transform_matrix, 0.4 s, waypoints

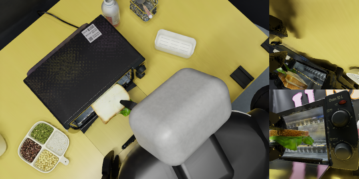R 249 54 117, 78 62 -2, -7 6 -100, 23. L 100 163 38, 75 -52 -42, 57 17 81, 35. Camera 92 85 1173, 17 -8 -98, -44 -90 0
right matrix: 0.616 -0.071 0.785 0.249 -0.783 0.058 0.619 0.054 -0.090 -0.996 -0.020 0.117; gripper: 0.023
left matrix: 0.346 0.567 0.748 0.100 0.840 0.167 -0.516 0.163 -0.417 0.807 -0.418 0.038; gripper: 0.035

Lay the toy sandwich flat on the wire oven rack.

right matrix: 0.608 -0.079 0.790 0.262 -0.788 0.061 0.612 0.061 -0.097 -0.995 -0.025 0.113; gripper: 0.000
left matrix: 0.344 0.567 0.748 0.100 0.841 0.168 -0.514 0.163 -0.417 0.806 -0.419 0.038; gripper: 0.033
